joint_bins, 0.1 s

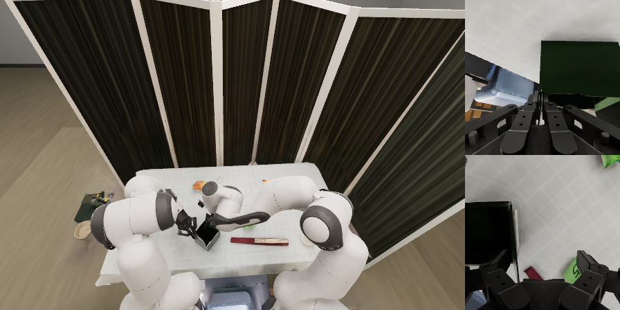R joints -30 26 74 -131 -46 130 -24, 397 89 144, 12 -9 -99, 80 -58 15, 85. L joints 20 13 -6 -141 -29 107 -65, 308 214 95, -49 -62 -61, 80 -60 -4, 4. Camera -107 33 1150, 70 0 -72, 2 -100 3

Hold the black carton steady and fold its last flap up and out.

118 127 140 129 138 124 121 255 128 128 128 128 128 128 128 1
